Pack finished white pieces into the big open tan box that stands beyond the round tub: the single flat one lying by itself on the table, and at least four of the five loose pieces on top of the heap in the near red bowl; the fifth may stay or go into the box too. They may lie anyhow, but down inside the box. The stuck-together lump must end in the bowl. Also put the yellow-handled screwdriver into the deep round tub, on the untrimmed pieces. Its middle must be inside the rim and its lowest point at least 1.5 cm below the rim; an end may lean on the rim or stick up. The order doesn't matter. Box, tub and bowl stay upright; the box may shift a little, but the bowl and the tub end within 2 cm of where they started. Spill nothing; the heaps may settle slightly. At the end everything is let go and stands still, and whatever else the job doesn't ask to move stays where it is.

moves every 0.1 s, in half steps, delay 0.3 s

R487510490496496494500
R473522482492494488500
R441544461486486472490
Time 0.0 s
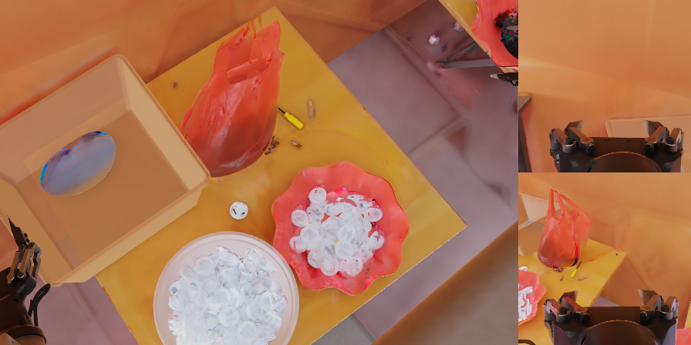C570 R590716377428560534539494592088e643671260 L402716303451524584586499551088e481711162

R417564444480480461490e525438542
R401568433475470458484e525424583
R402576425469466456489
R403578427469468456485
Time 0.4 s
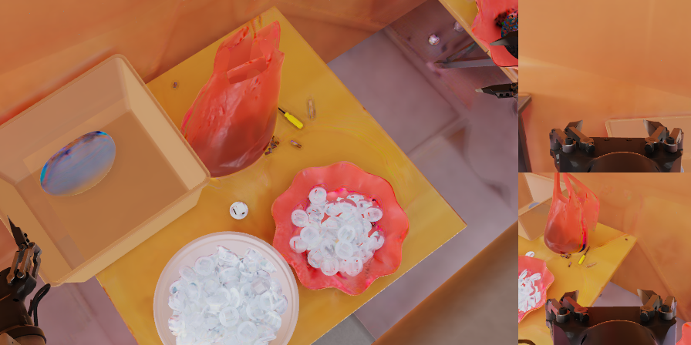C570 R583724372436572525533497594082e645666265 L402716303451524584586499551088e481711162

R404576430469470456490
R404570430467468460485
R407566433467468461490e257224787
R416578433462470457486e183248781
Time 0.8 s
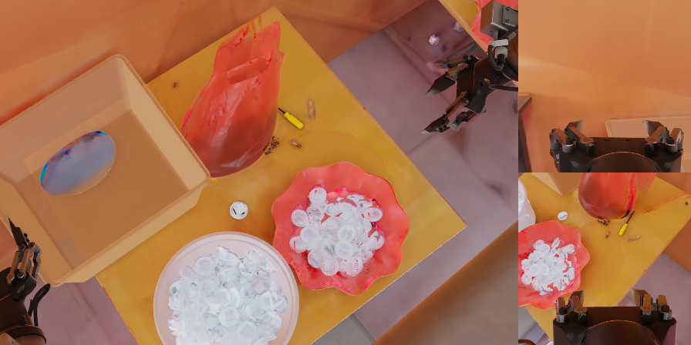C570 R562740357460591495514511598065e645652287 L402716303451524584586499551088e481711162

R408590427456464446491e104264788
R428588440465466445494e107262771
R454586460475466443500e109254757
R490562498488468442500e132238734
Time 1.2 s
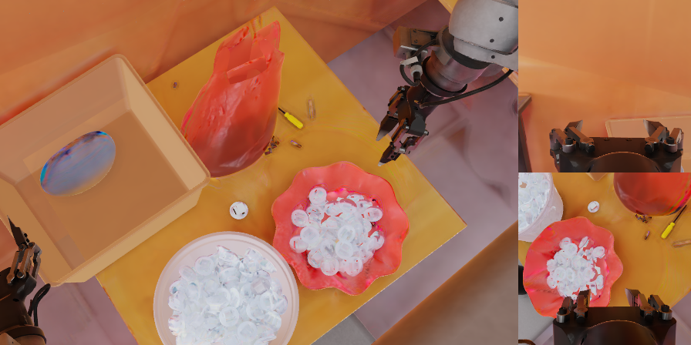C570 R546750345469592476502526597048e635646310 L402716303451524584586499551088e481711162

R526542531499472443500e158226709
R552524560508476447500e191222679
R574512580513482451500e224228648
R588500597519490456500e260244616
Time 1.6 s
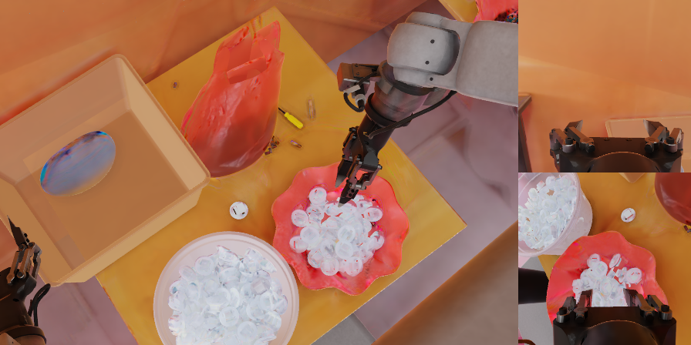C570 R530759329473587458495542590045e621650323 L402716303451524584586499551088e481711162

R598492610521496461500e299268587
R598486615523500468500e337300558
R597482619525504472500e383340532
R581482610522508479500e434390511
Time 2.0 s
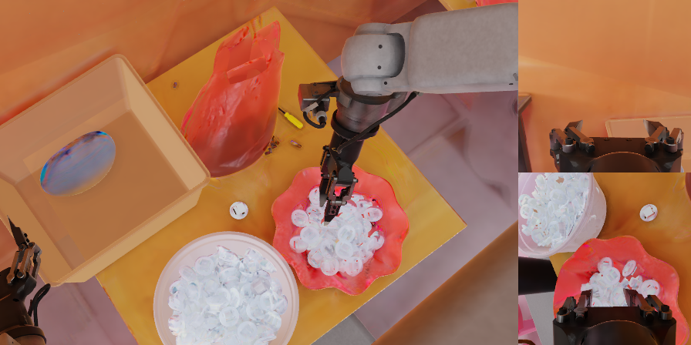C570 R525764323485586451489548587045e603639337 L402716303451524584586499551088e481711162

R542488560513504490500e478452499
R512498512
R501500498
hold
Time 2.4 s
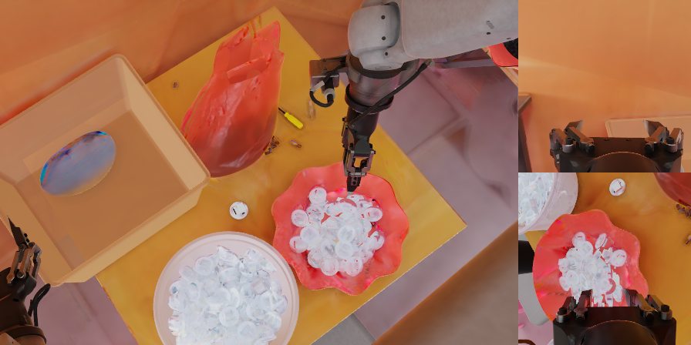C570 R537762338496592460496540592045e585617343 L402716303451524584586499551088e481711162

hold
R500518489
R499536478
R499550467
R498554464498498499500
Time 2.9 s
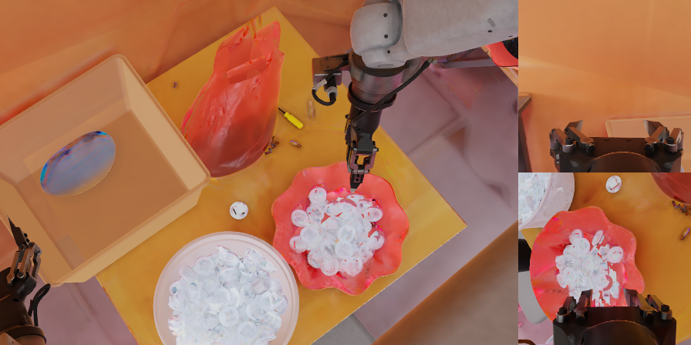C570 R538762338496592461496539592045e585617343 L402716303451524584586499551088e481711162

R500544474
R499534487
R497518497
R498506499
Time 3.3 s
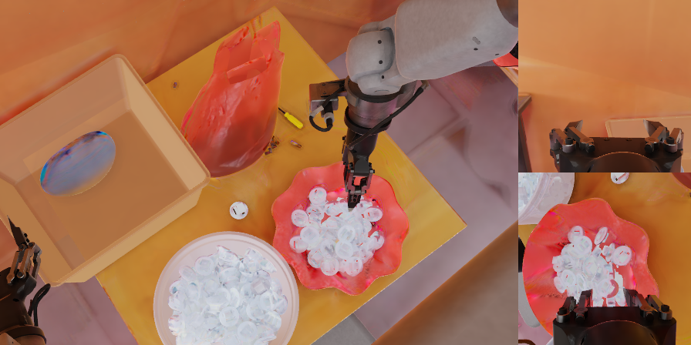C570 R538772332497592461496539592045e582623344 L402716303451524584586499551088e481711162

hold
hold
hold
hold
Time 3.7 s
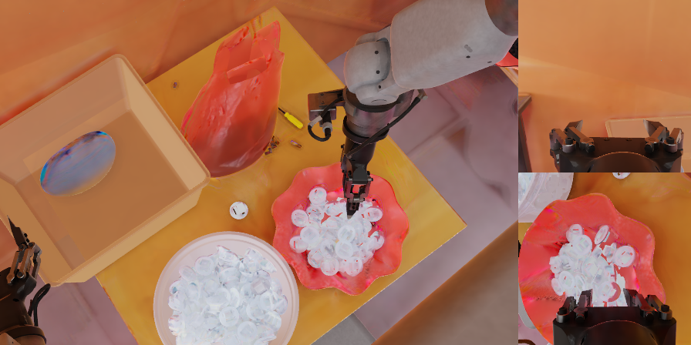C570 R537775331497592460496539592045e580625345 L402716303451524584586499551088e481711162

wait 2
R500500500500500500477
R500500500500500500477
R500480504500500500485
R500462509500500500491
R501446507499500502491
R503440499500500500491
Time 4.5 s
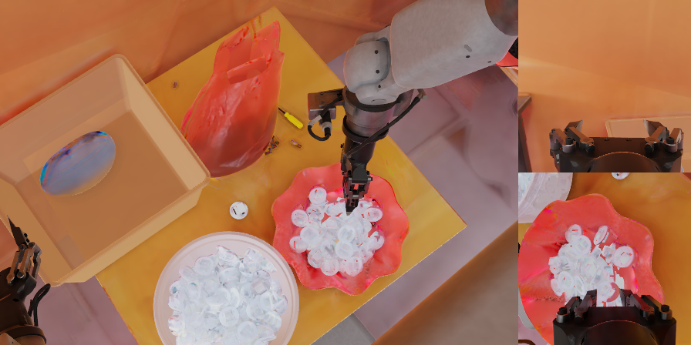C570 R537775331497592461496539592032e581625345 L402716303451524584586499551088e481711162

R502464496
R500488496e496488498
R504498495e493494501
hold
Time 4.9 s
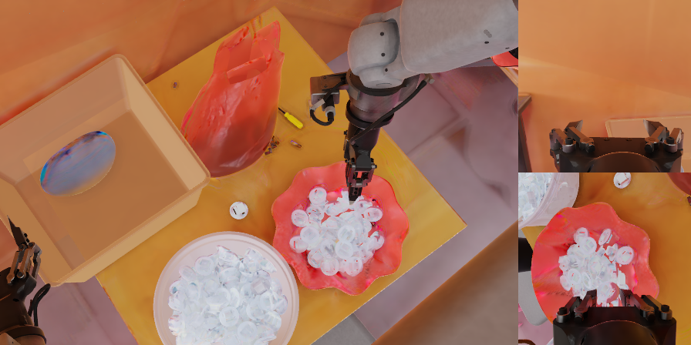C570 R537765333497592461496539592032e585618343 L402716303451524584586499551088e481711162

hold
hold
hold
hold
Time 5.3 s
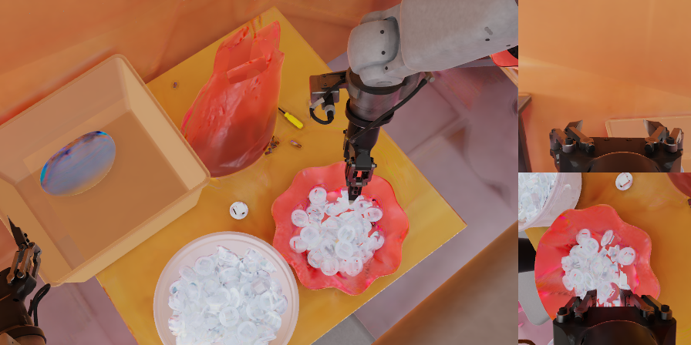C570 R537764332497592461496539592032e584617343 L402716303451524584586499551088e481711162

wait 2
R486488496500504500490
R472474494502508501490
R434446491508514501490
R406424485513520499490e491446492
R383414484514524502490e475442491
R384418486515524500490
R380432496516528498490
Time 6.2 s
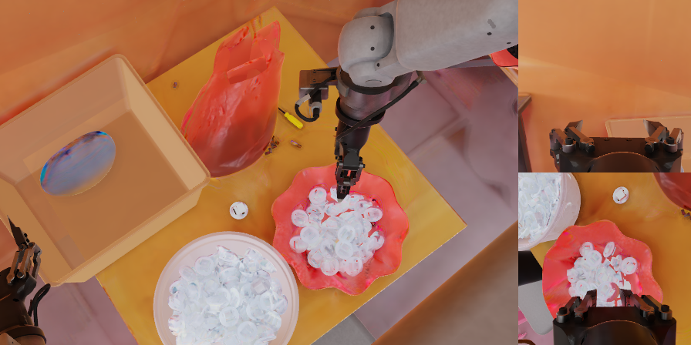C570 R529757331495594465505535594032e585613342 L402716303451524584586499551088e481711162

R369442504516532498490
R366466518515534500490e394464497
R363484530517532501490e371468492
R370514537518534499490
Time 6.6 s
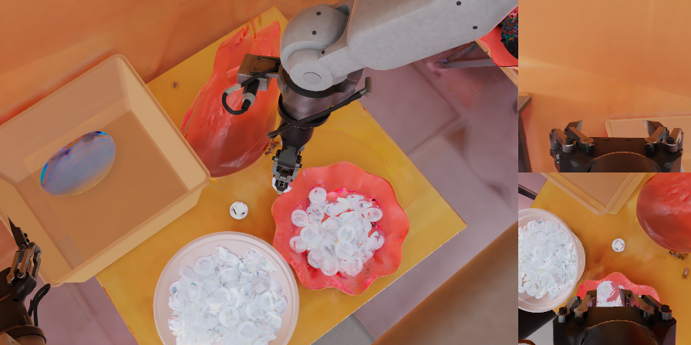C570 R504741331489597478527524593032e577604341 L402716303451524584586499551088e481711162

R368538532516534498490
R385572519512532498490
R393590510513532501490
R416610503512530498490
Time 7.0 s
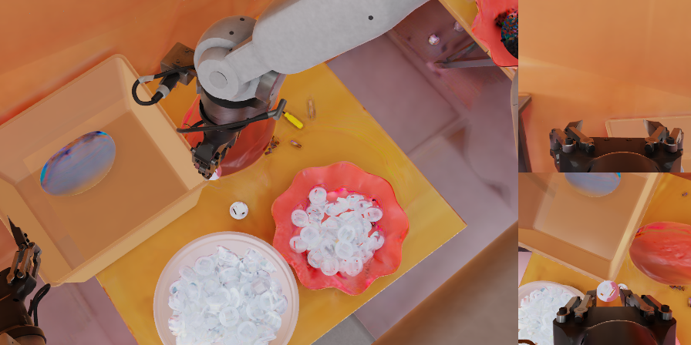C570 R477740335486599492550514585032e553601340 L402716303451524584586499551088e481711162

R419616495509526500490e449652497
R435612500507526499490e477662499
R447606497504528502490
R462576503504516502490
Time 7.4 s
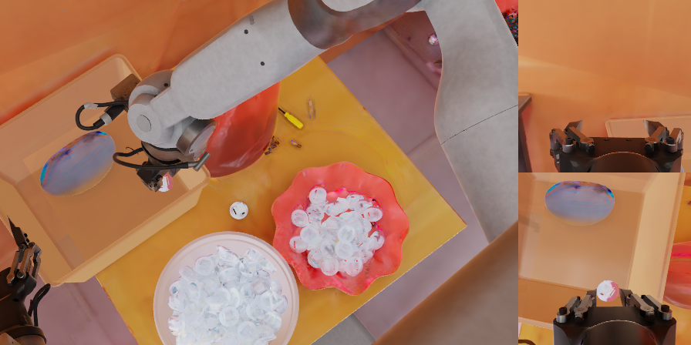C570 R457759337486599504567506574032e531618337 L402716303451524584586499551088e481711162

R481552505e503576488
R491522511502502501514e518552499
R499510502499502502512
R498500504500500500509
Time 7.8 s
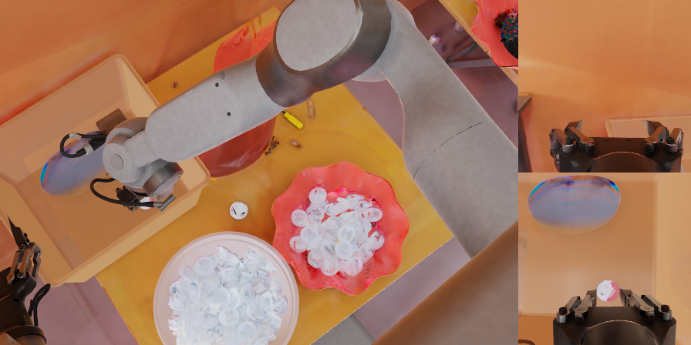C570 R448778336487599509576504565032e525641335 L402716303451524584586499551088e481711162

hold
hold
hold
hold
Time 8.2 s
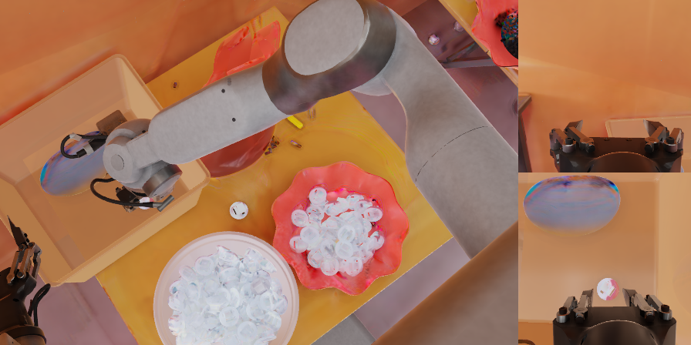C570 R447780337487599509577504564042e527647335 L402716303451524584586499551088e481711162

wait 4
R505482498
R511464496
R527424494495490502500e572476536
R544396489490482502500e602464547
R555382489489482504500
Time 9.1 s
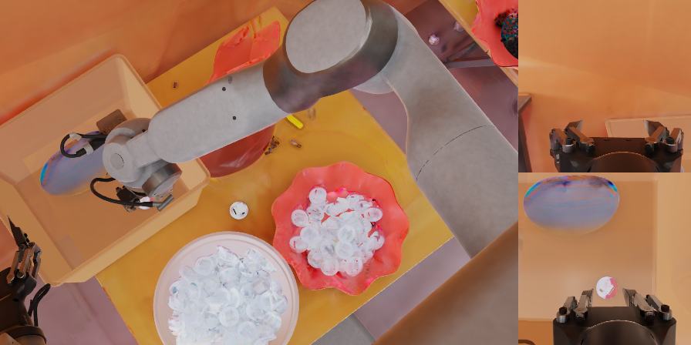C570 R448778336488599509577504564043e530645336 L402716303451524584586499551088e481711162

R556378481491480505500
R577390483489478504495
R593404482488474503495e626448516
R614448484489472506494e637472505
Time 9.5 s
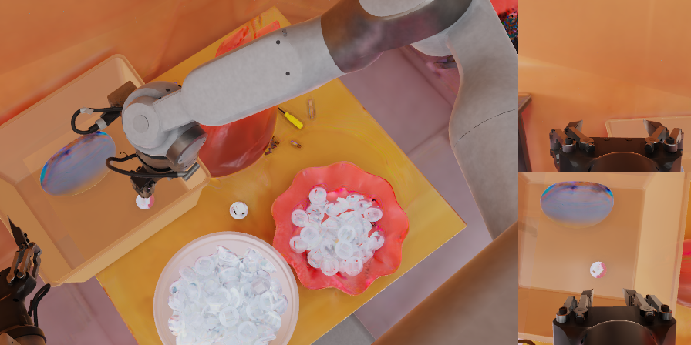C570 R458757335486599502569508571043e547636343 L402716303451524584586499551088e481711162

R623484484488472508500
R637516486487472505495
R635526491486474507500e578436482
R640532500489478506500e584462478
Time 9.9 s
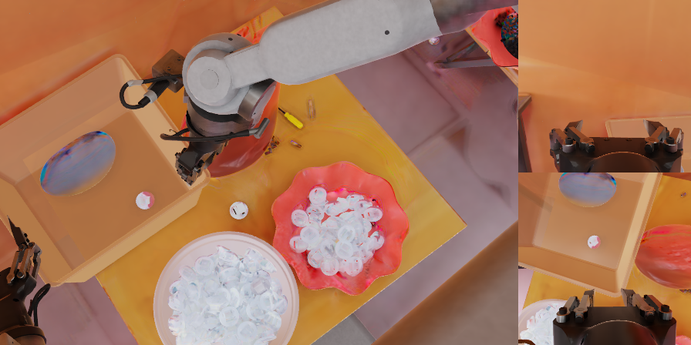C570 R478742334482598492554517582037e571626345 L402716303451524584586499551088e481711162

R638536504491482505500
R633536501491484505500
R632534503491486507500
R630536507492488508500
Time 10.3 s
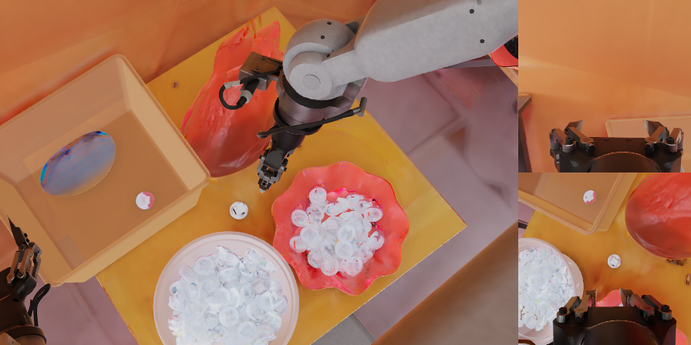C570 R505748333480596480536526589033e591618341 L402716303451524584586499551088e481711162

R632540507493488506500e563500466
R623544503491484505494e536500478
R618550504491482507494
R579546499493486506495
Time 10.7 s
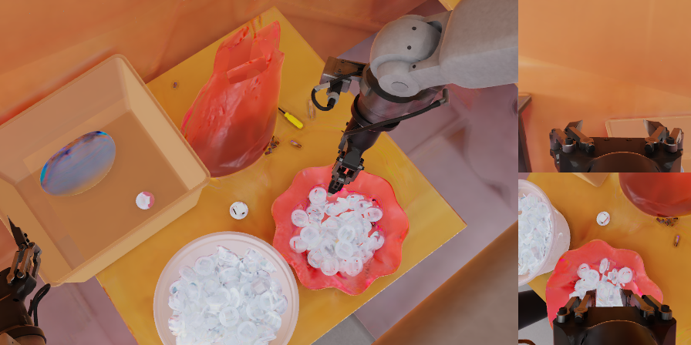C570 R532755333478593472524533591033e610620334 L402716303451524584586499551088e481711162

R546542494496492500500
R513522495
R507508499
hold
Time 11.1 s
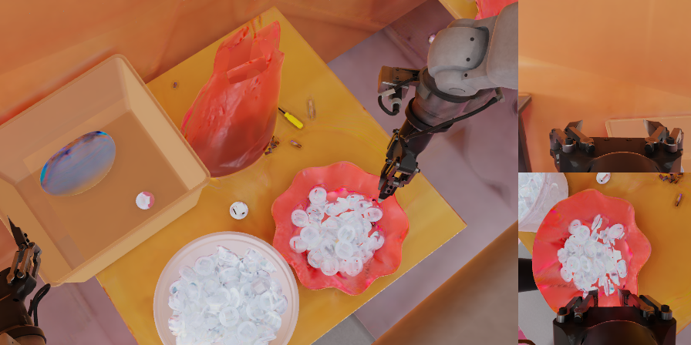C570 R550765333477590464511539591027e614622332 L402716303451524584586499551088e481711162

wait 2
R494512493502498501500
R491524490502494501500
R492530483502494501493
R492532488502494501493
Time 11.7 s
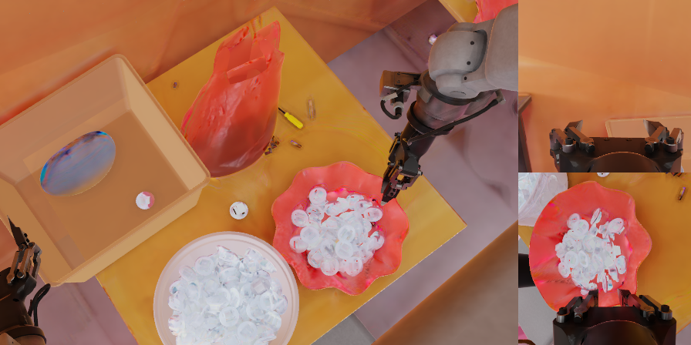C570 R551767333478590464510539591027e611623333 L402716303451524584586499551088e481711162

R495528487500496500495
R497522492
R500512496
hold
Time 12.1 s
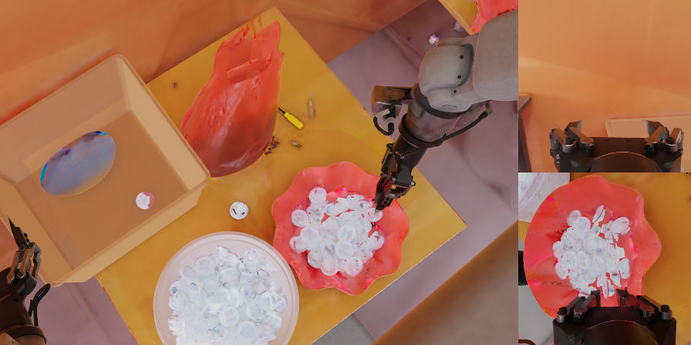C570 R549773330478591464506538592021e607625336 L402716303451524584586499551088e481711162

hold
hold
hold
R500500500501502498480
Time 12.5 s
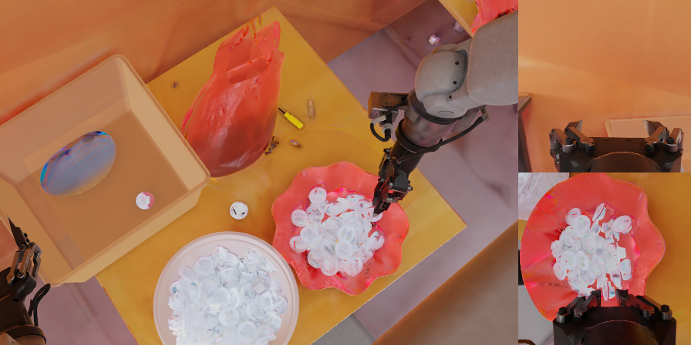C570 R549775329479591464506538592020e605626337 L402716303451524584586499551088e481711162

R502500501501502498480
R501480503500500500489
R504462506500500500489
R502448505500500500489
R502440501
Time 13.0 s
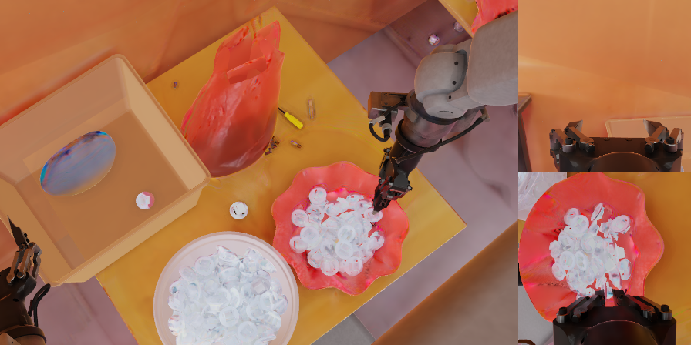C570 R549774329479591464506538592012e606626337 L402716303451524584586499551088e481711162

R498462499
R496488498
R502500496
R502500496
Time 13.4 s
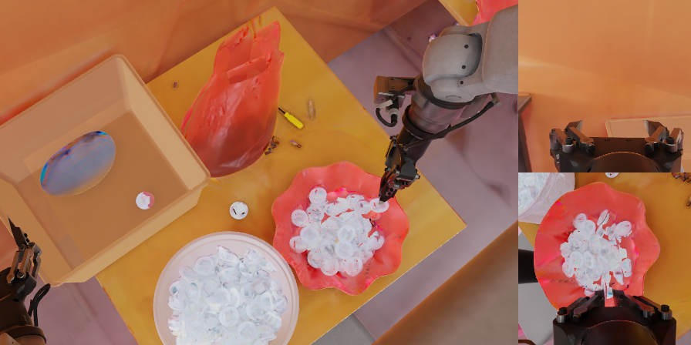C570 R550765331479591464506538592012e612622333 L402716303451524584586499551088e481711162

hold
hold
hold
hold
hold
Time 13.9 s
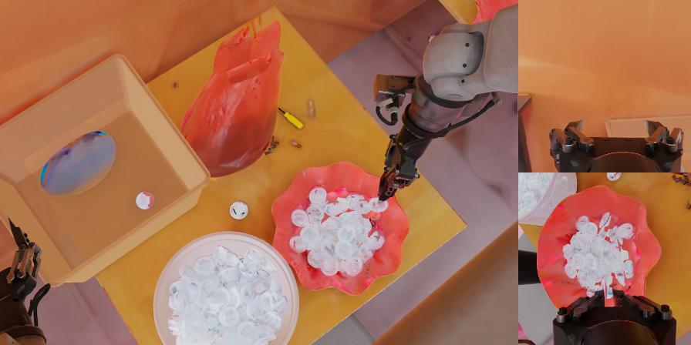C570 R550764330479591464506538592012e613621332 L402716303451524584586499551088e481711162

R484494502502498501490
R465490505504494502490
R421474507509488504490
R391464509513482506490
R370454507515476506490
R372454509517476505490
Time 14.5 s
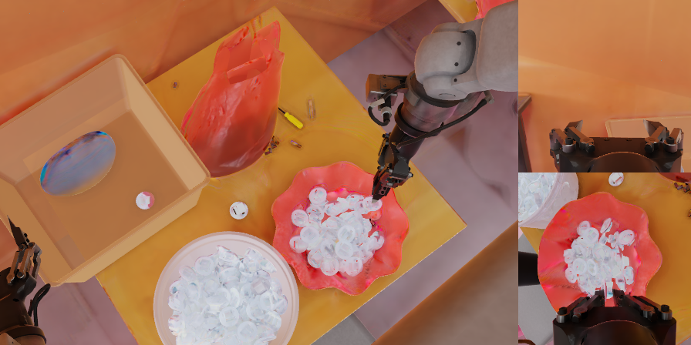C570 R545762331480592466504536593012e610620334 L402716303451524584586499551088e481711162

R368452508518474508490
R370450507518472508490
R371448505521468507490
R373446506524464506490
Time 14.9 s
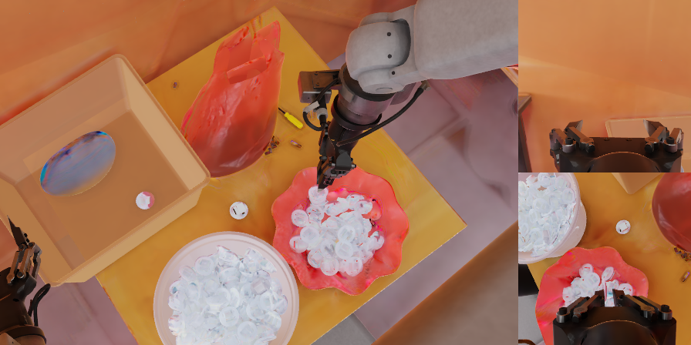C570 R519754333481595473488525596012e595616340 L402716303451524584586499551088e481711162

R374446504526462505490e382448501
R371448505528460506490e375444491
R374484515527460503490
R375522526526462500490
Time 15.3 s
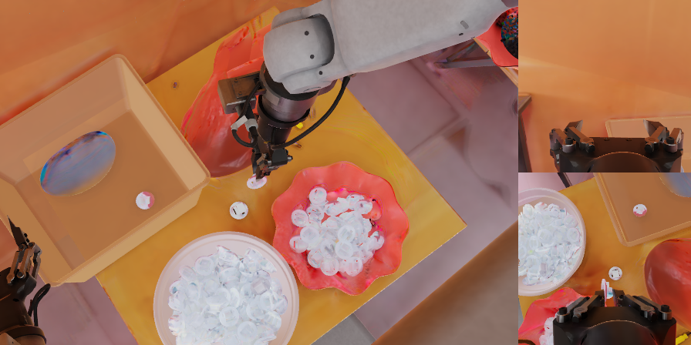C570 R493743334482597484464509593012e575610343 L402716303451524584586499551088e481711162

R392564533520468498490
R404588539519472497490
R422606544517476496490
R427610542516478498490
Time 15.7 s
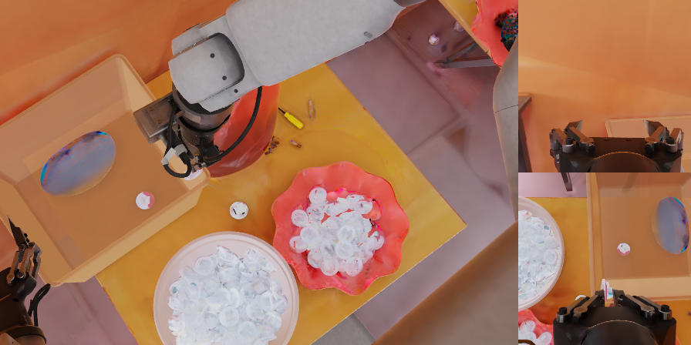C570 R468742336483599498439491579012e548606340 L402716303451524584586499551088e481711162

R443606541516478498490
R453598534516478498490e455604478
R470570524509488500490e484588491
R481548509
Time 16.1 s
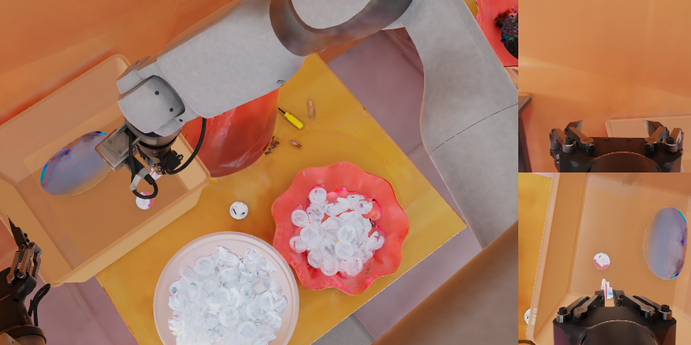C570 R451763343484599507425484564012e527622336 L402716303451524584586499551088e481711162

R488520508500500500517
R495506502500500500517
R497500501500500500514e505508502
hold
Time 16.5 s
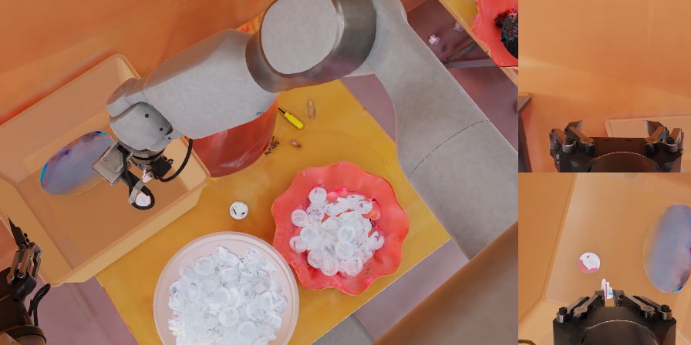C570 R446776347484598511420481557012e521636333 L402716303451524584586499551088e481711162

hold
hold
hold
hold
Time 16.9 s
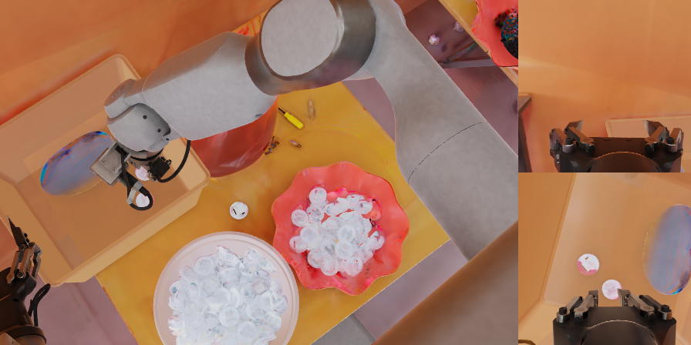C570 R446777347485598511420481557027e521638333 L402716303451524584586499551088e481711162

hold
hold
hold
hold
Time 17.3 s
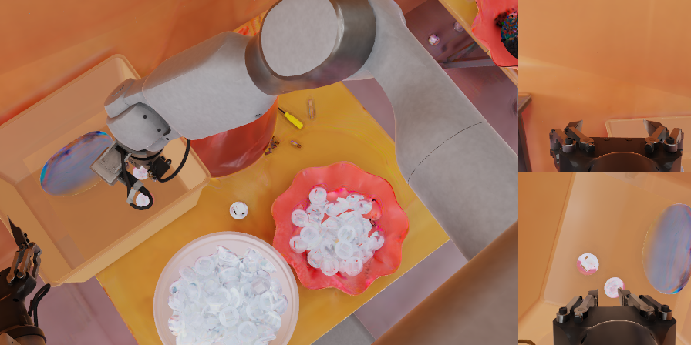C570 R446777347485598511420481557027e522637333 L402716303451524584586499551088e481711162

R507482499500502500500
R512464497
R531426489497514503500
R552398481492526503500e592434544
R568386475490526502505e610428544
R571388463489524504505
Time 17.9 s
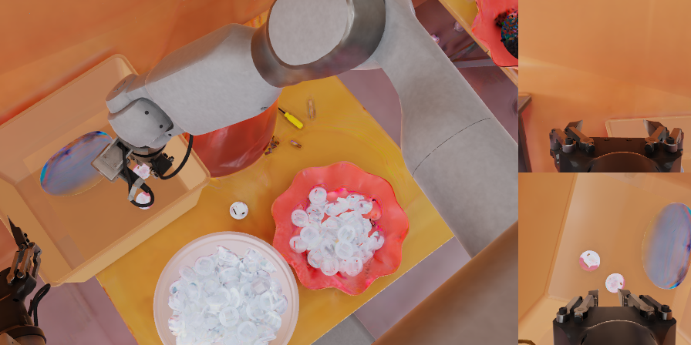C570 R448772347485598511422482560027e526633335 L402716303451524584586499551088e481711162

R585402454488526503506
R600418450488532503500
R612464438488534502505e589442502
R615502426487534499500e563450495
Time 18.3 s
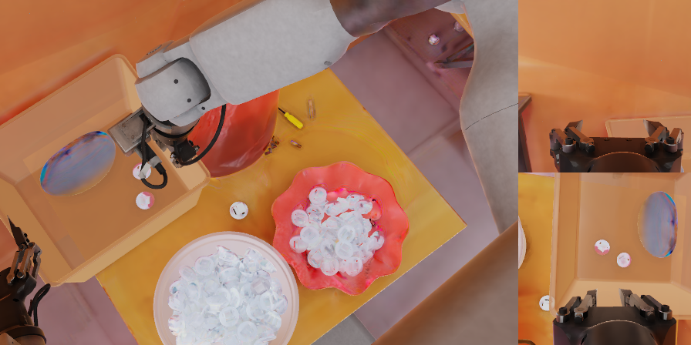C570 R463749344485599508437484576032e546619343 L402716303451524584586499551088e481711162

R626534431489532495505
R624546436491532496500
R626556437491530496505e574528500
R624558441491528496500e567526496
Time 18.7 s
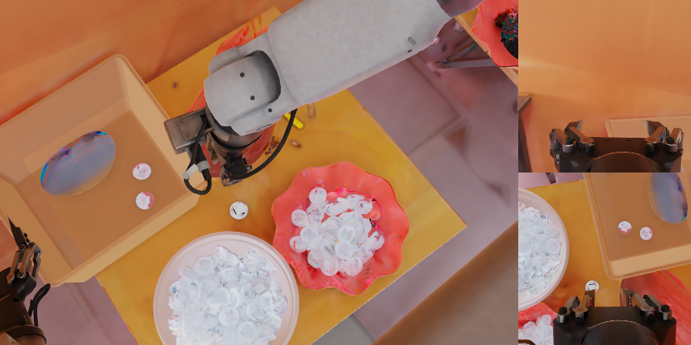C570 R485744334485599504460490591037e565610344 L402716303451524584586499551088e481711162

R616566450492528494500
R606574452492528494500
R566562468495518498500
R534550482496508498500e473512506
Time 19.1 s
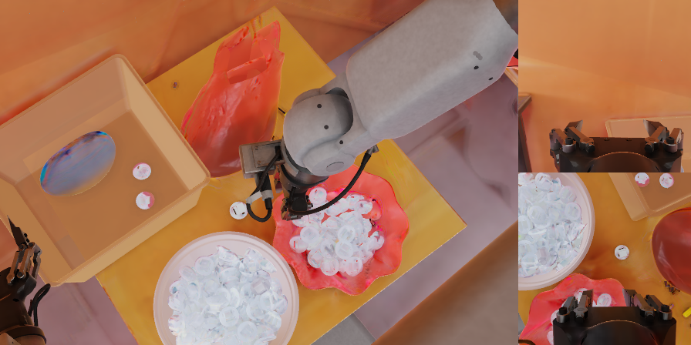C570 R510755324488599502481496598042e580616344 L402716303451524584586499551088e481711162

R508526497e465496506
R507508503
hold
hold
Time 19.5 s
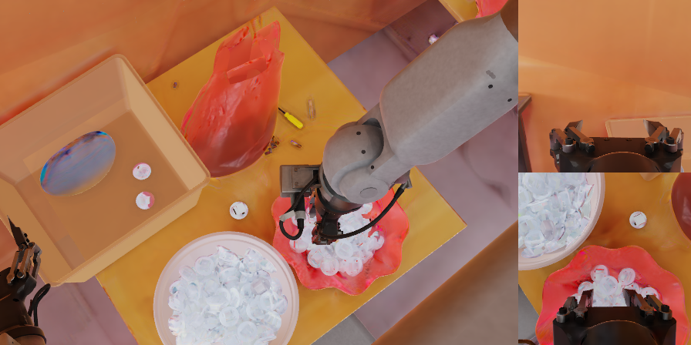C570 R521767318489599499493500600042e584622344 L402716303451524584586499551088e481711162

hold
R497514501
R495530502
R495538502e450514509
R494538504503500499500e447512507
R500532504
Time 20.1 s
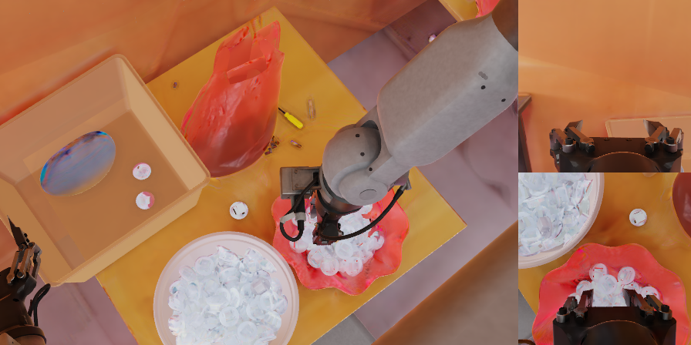C570 R521769319490599500492500600042e580622345 L402716303451524584586499551088e481711162

R503526499
R500514500
R500504500e487498501
R504504502e489496500
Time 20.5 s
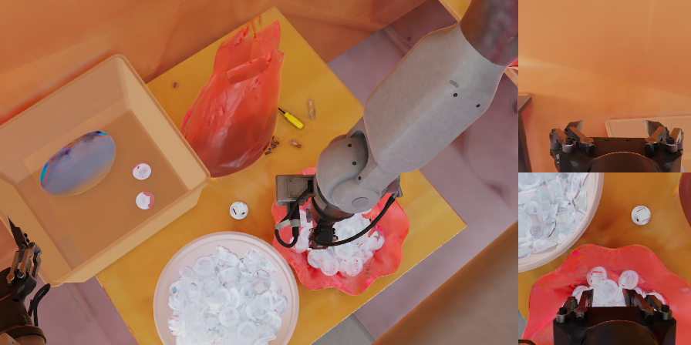C570 R520776319490599501492499600042e573625346 L402716303451524584586499551088e481711162

R505504502
R504502502
R504502502
R504502502
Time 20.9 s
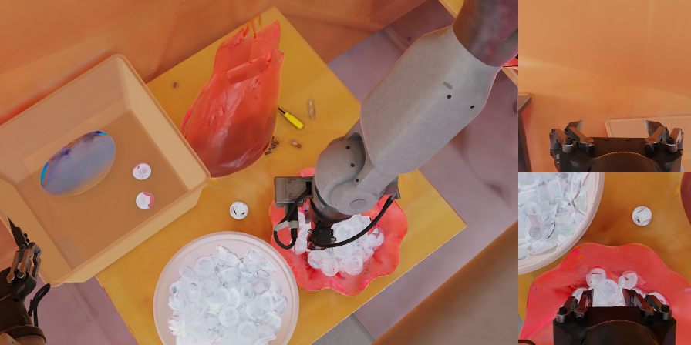C570 R520777319490599501492499600042e571626346 L402716303451524584586499551088e481711162

R504504502
R504504502
R504502502
R505502502
R505502502
R504502502
R504504502501500498480
R505504502501500498480
R505482502500500500486
R504462500500500500491
R499446497500500500491e509448495
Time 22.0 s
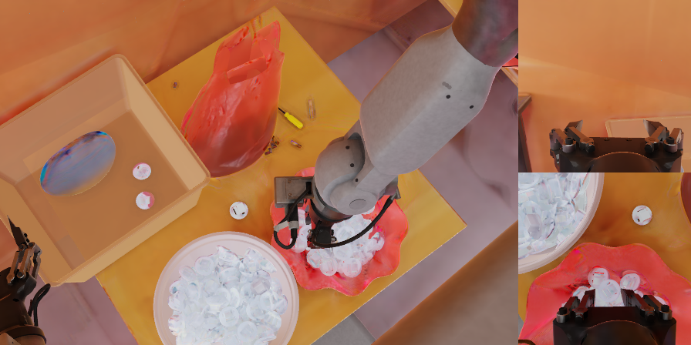C570 R520777319490600501492498600034e571625346 L402716303451524584586499551088e481711162

R498438495500498500491e505440493
R498462495
R501488494
R504500495
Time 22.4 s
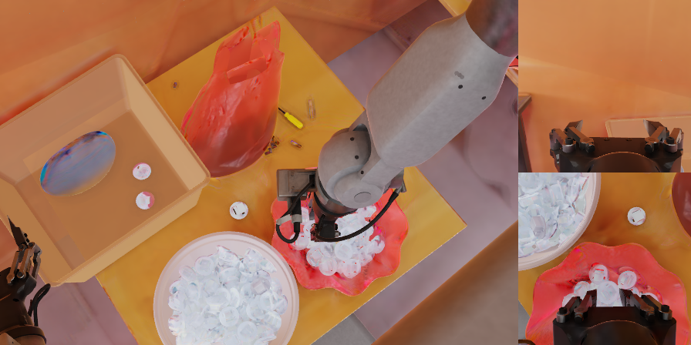C570 R521769320491600501493498600032e573620345 L402716303451524584586499551088e481711162

hold
hold
hold
hold
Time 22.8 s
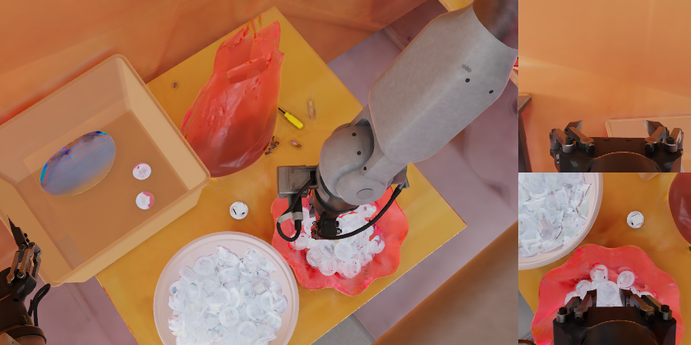C570 R521766319490600501492498600032e573616345 L402716303451524584586499551088e481711162

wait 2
R484488502497504501490
R470478504497506501490
R435456515500512504490
R410442517500518504490e457460494
R387432523501524507490e444452493
R385430528501526507490
R383434532499528506490
